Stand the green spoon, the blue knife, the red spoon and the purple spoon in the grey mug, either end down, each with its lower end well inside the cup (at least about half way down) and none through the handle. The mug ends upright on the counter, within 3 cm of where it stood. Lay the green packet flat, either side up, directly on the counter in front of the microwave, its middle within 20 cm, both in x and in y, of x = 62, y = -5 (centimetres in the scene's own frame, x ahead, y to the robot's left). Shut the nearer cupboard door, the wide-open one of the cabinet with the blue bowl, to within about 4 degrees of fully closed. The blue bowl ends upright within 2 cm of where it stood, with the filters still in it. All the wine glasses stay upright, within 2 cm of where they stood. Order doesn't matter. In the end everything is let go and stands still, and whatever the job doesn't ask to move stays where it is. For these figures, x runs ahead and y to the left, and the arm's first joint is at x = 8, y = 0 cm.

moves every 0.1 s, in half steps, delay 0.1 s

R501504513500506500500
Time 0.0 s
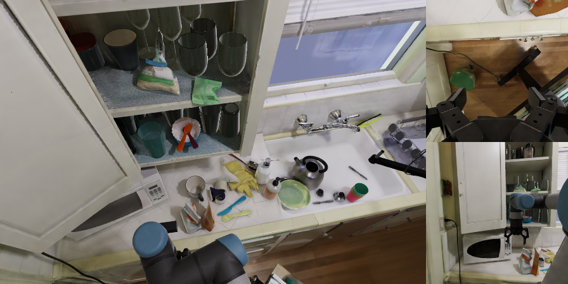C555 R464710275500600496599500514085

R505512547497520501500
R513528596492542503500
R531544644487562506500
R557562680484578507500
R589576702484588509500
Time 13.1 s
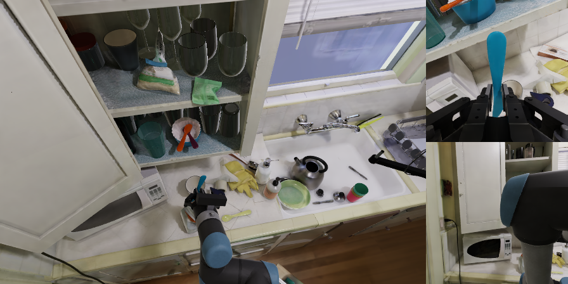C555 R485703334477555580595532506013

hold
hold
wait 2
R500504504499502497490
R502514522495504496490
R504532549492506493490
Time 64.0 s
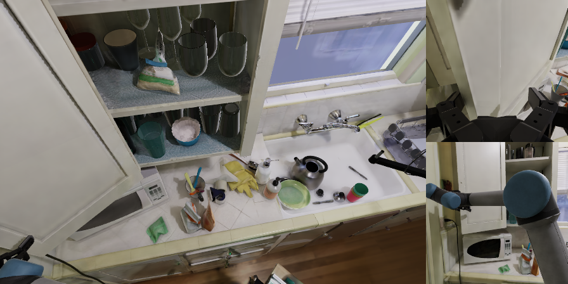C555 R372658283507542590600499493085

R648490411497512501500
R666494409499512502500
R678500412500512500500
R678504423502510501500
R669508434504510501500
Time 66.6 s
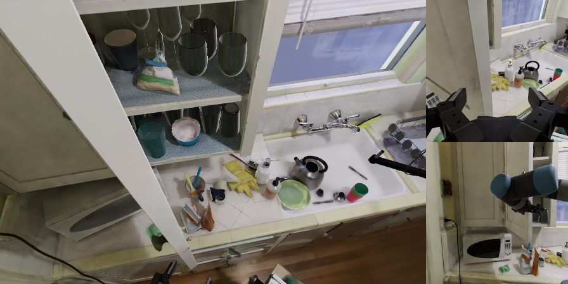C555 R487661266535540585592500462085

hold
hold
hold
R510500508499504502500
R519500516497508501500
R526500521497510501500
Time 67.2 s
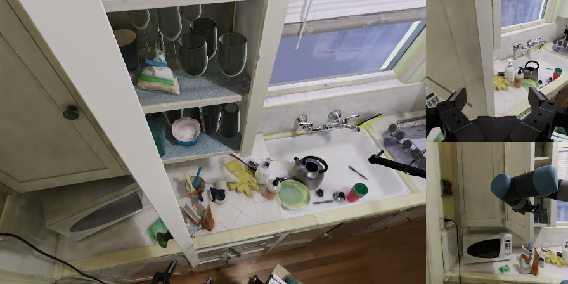C555 R488661267536541584592500461085

R526500521497510501500
R527502519497510501500
R527502519497510501500
R527502519497510501500
R524502520497510501500
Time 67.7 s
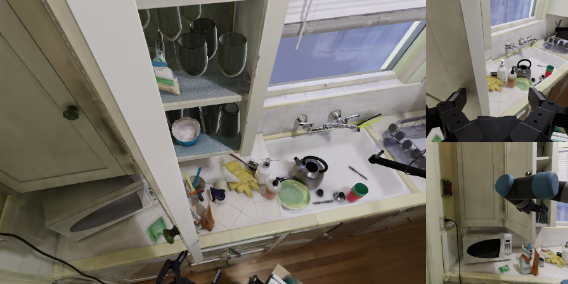C555 R494661271542543580589500454085

R524502520497510501500
R524502520497508501500
R526502521497508501500
R523502522497508501500
R523502522497510503500
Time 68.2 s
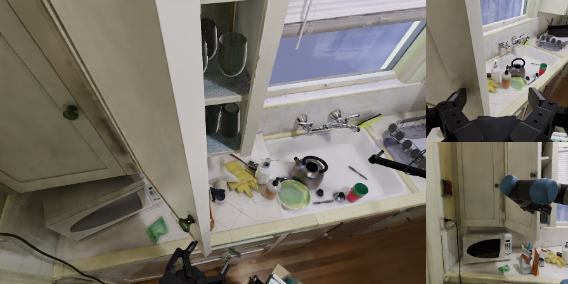C555 R500661276547544576585500447085

R521502523497508503500
R523502524497508503500
R521502523497506501500
R521502523497506501500
R520502525497506501500
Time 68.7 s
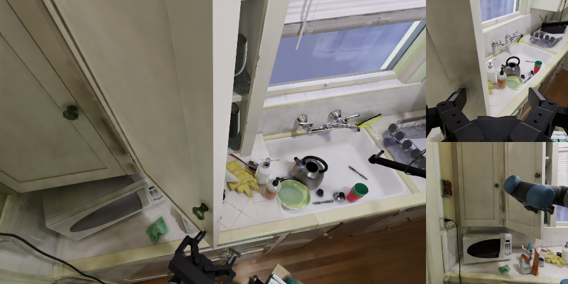C555 R505661282551547572582500442085

R520502525499506502500
R520502525499506502500
R518502525
R517502526497504501500
R517502526
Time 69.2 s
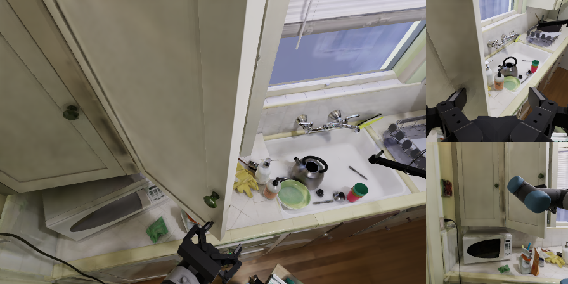C555 R509661288554548570579500439085

R517502528497504503500
R515502528
R515502528
R515502528497502501500
R516502530
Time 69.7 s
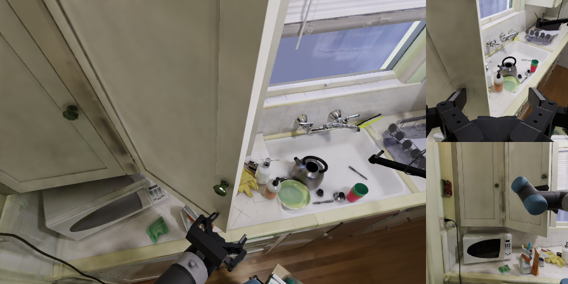C555 R513661294554549568578500437085

R514502529
R514500529497500501500
R514502529
R516502530497498503500
R516500530
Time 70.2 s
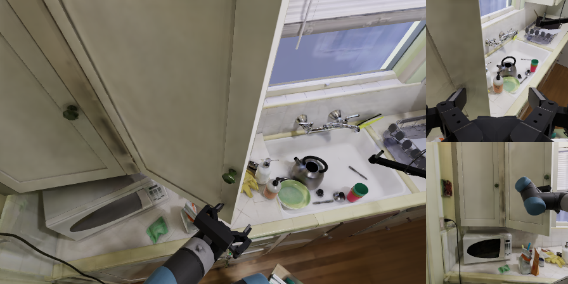C555 R516661300555551566577500437085

R514500529
R514500529
R514502529497500501500
R514502529
R511502530
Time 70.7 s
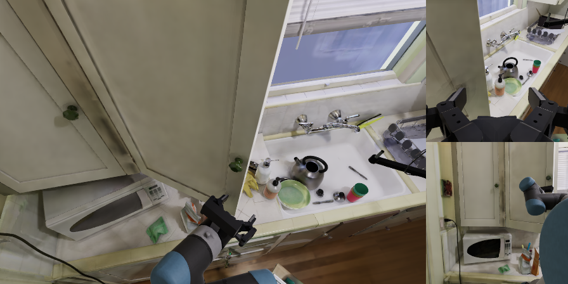C555 R520661307554553566578500437085

R511498530
R511498530
R511496530
R511498532502498501500
R511496532
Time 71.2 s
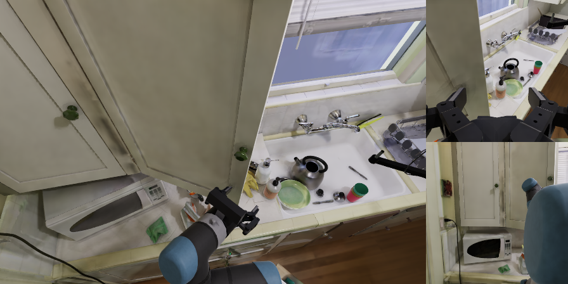C555 R522662313553553566578500437085

R511496532
R509498532
R508498533500498500500
R508498533
R509496532
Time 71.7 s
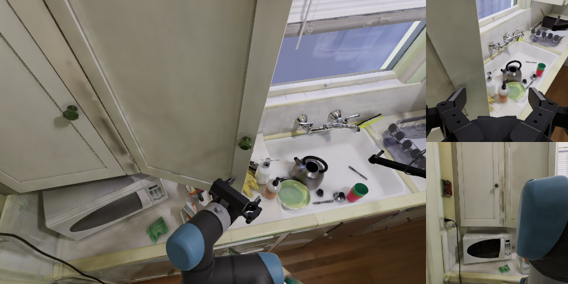C555 R525662320553553567579500438085

R509496532500498500500
R508496533
R507496535
R506496533502498501500
R506496533
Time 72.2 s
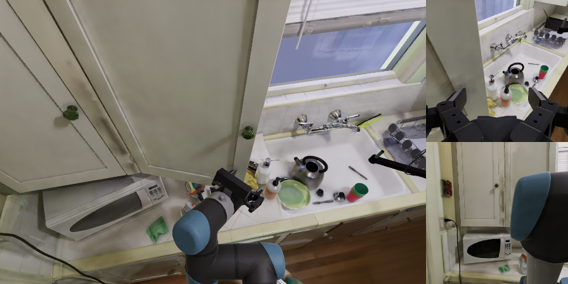C555 R527662328552553567579499439085

R504496532500496500500
R505496535
R504496534
R504496534502498501500
R504496534
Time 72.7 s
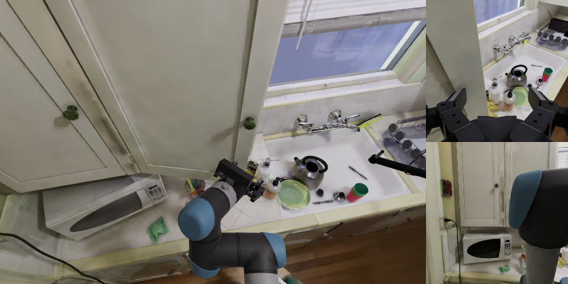C555 R528662335551553568580499440085

R504494534502496501500
R504494534
R502494533500496500500
R501496535
R501496535500496500500
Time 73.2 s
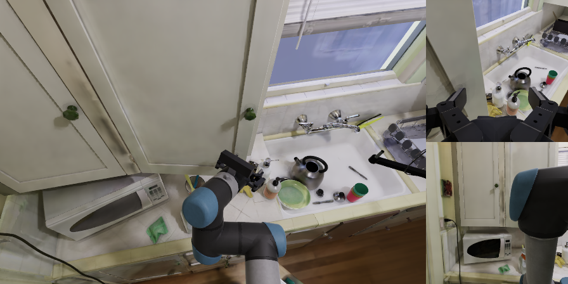C555 R528662342549553569582500442085

R501496535
R500496532502496501500
R499496534
R499496534502496501500
R499496534
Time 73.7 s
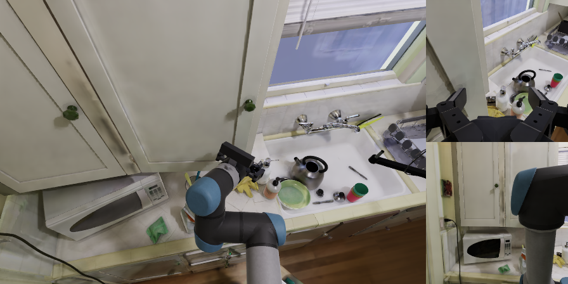C555 R529662349547553570583500444085

R497496533500496500500
R497494535500496500500
R497494535
R497496533502496501500
R497496529
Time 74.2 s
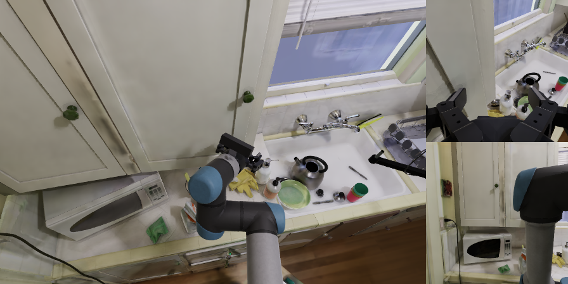C555 R528662357546554571584500446085

R497496525502496501500
R496496520
R498496514
R501488498
R503480482
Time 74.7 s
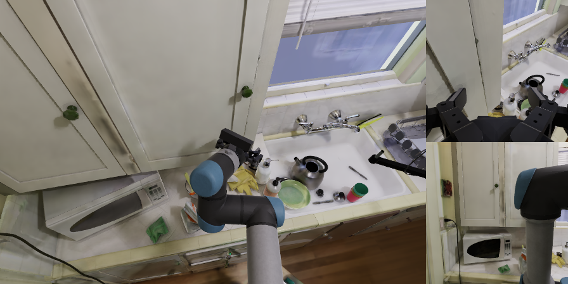C555 R528662361544553572585500448085

R509458452
R514444432
R517434416
R517434416
R514448434
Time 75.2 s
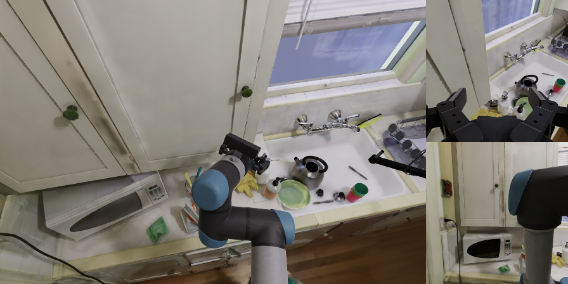C555 R530652348544553572585500448085

R510462454
R504482480
R501490492
R500496500
R500496500
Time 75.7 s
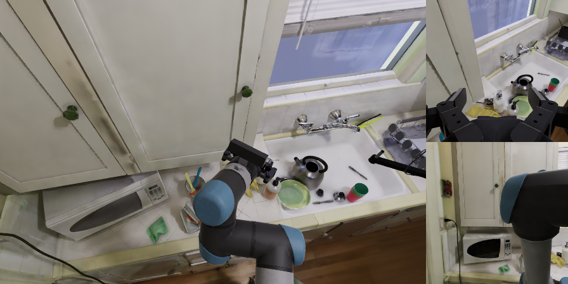C555 R532646341544553572585500448085

R500496500
R500496500
hold
hold
hold
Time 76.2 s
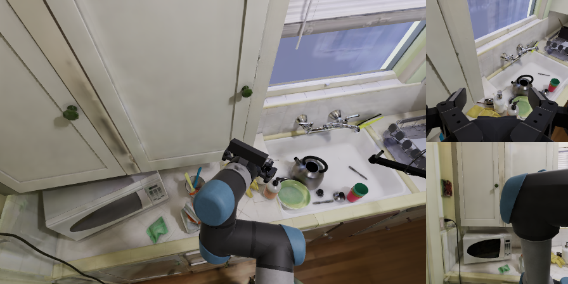C555 R532646341544553572585500448085

hold
hold
hold
hold
hold
